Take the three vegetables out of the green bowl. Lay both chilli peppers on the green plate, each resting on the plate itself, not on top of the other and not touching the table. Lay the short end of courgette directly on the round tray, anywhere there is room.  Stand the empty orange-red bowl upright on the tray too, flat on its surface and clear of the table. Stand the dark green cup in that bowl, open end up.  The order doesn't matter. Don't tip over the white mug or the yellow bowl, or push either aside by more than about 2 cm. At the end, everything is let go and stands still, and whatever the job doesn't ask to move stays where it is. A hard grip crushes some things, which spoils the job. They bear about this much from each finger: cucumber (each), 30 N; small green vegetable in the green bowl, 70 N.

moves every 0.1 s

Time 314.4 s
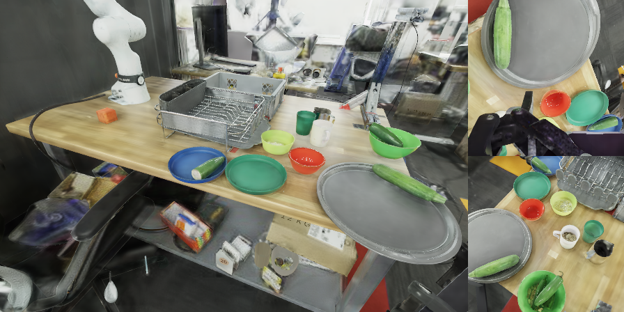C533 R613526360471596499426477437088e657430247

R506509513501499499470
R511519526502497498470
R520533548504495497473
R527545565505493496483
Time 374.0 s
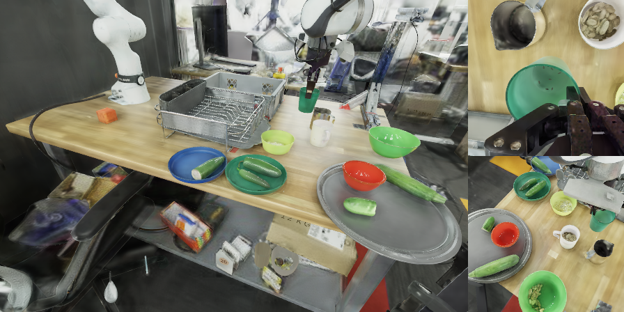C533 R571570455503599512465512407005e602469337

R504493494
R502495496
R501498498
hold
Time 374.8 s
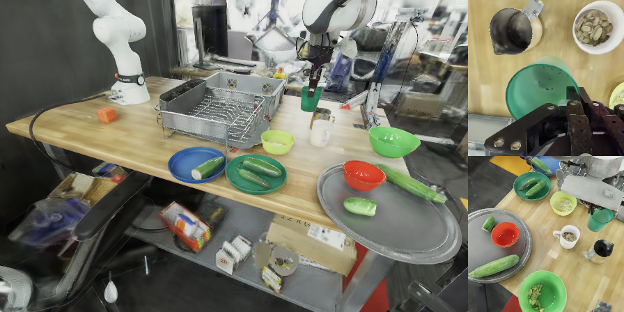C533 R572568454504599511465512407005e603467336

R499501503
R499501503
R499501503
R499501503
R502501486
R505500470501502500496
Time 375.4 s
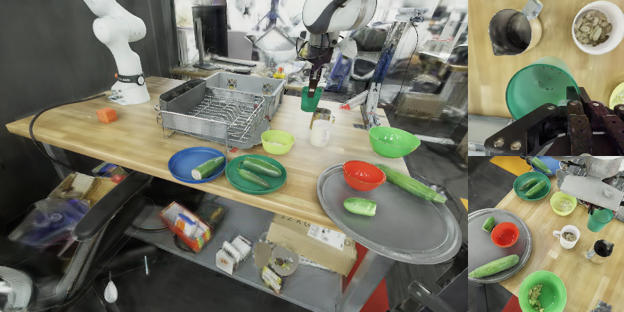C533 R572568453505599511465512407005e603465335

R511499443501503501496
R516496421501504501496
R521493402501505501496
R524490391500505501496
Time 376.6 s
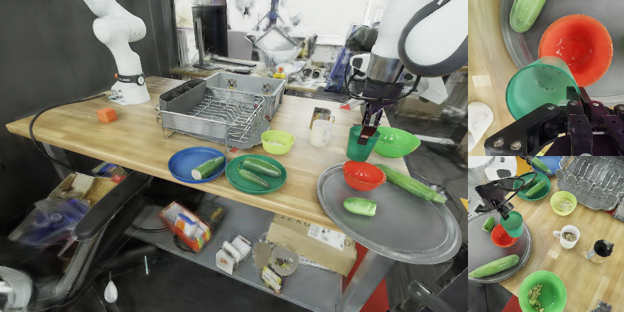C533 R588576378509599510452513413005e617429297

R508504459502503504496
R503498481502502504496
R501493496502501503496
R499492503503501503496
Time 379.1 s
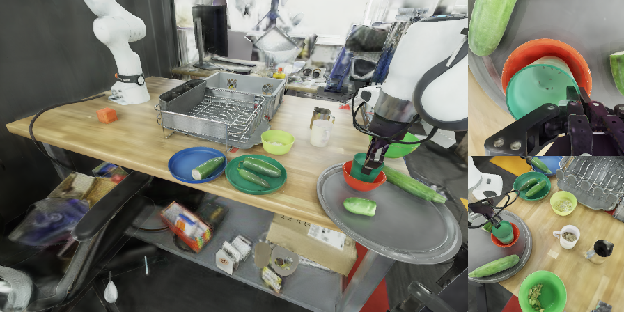C533 R589591370506599511450513415005e611433303

R500506504500500500518
R500504502500500500517
R500502501500500500507
hold
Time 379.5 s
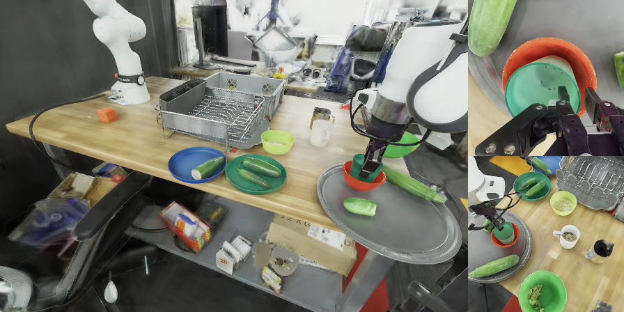C533 R589592371506599511450513414023e610434305

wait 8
R500499498
hold
R500485497
R499471496
R499451495500500500540
R501436491499500499540
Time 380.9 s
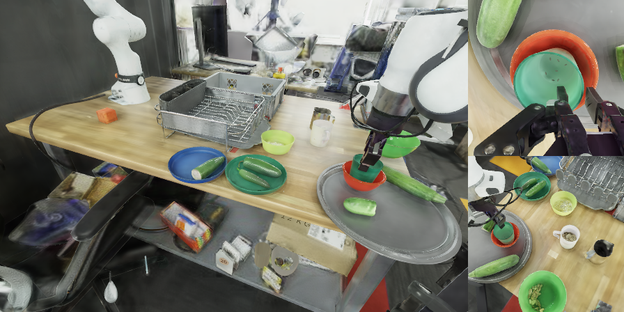C533 R588586373505599512450513414030e614432301

R502431489499501499540
R503433487499502500540
R504453487499502500540
R505473487498502499535
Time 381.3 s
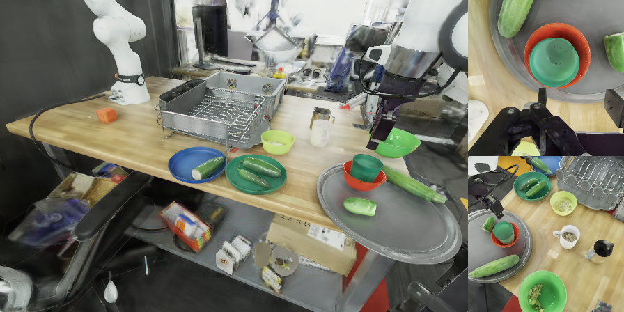C533 R587569373504599513450513414068e626426290

R506490488498502498526
R506499491498502497516
R505501493499502497507
R505501494499502497500
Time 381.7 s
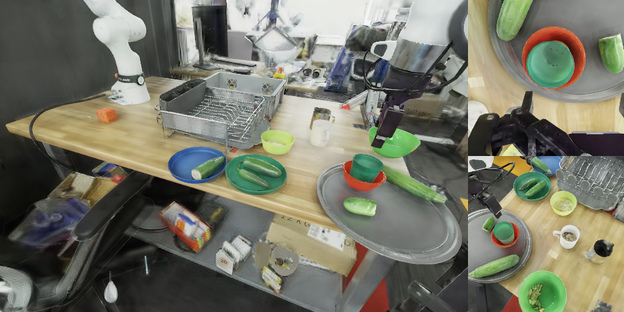C533 R588567371504599512450512414088e629425287

R503500496
R502499498
R501498499
R501498500
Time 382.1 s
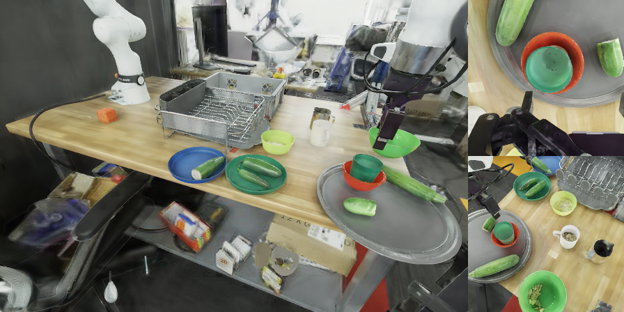C533 R589568370506599511449513415088e629425287

R500498501
hold
hold
hold
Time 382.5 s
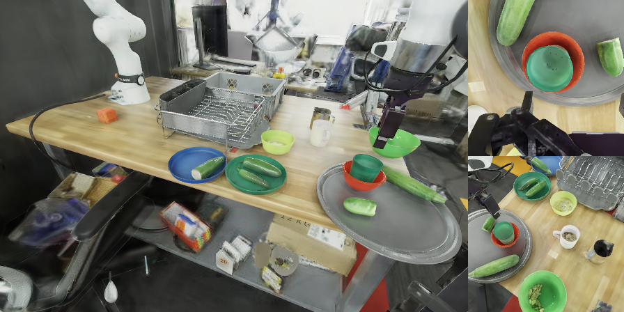C533 R589567370506599511449513415088e630425287

hold
hold
hold
hold
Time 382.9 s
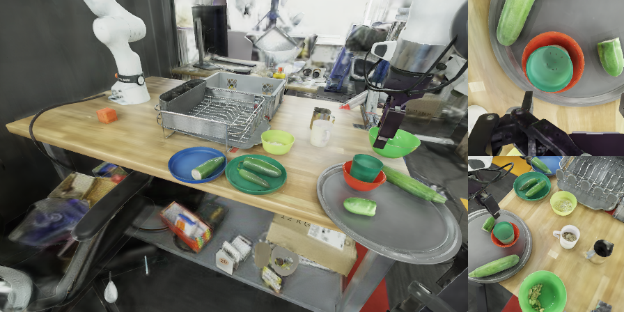C533 R589567370506599511449513415088e630425287

hold
hold
hold
hold
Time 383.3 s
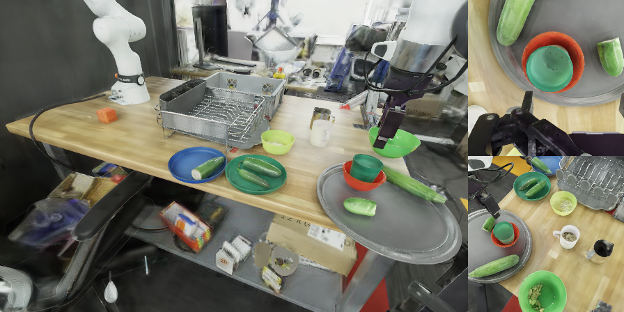C533 R589567370506599511449513415088e630425287

hold
hold
hold
hold
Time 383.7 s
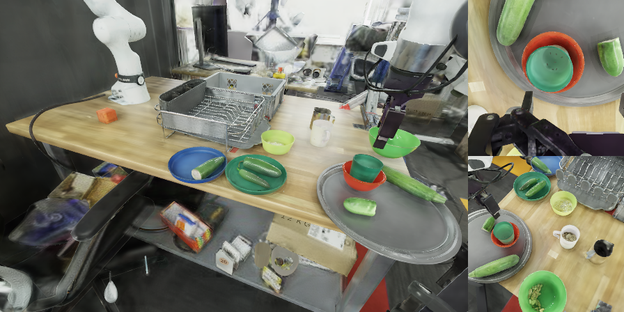C533 R589567370506599511449513415088e630425287

done
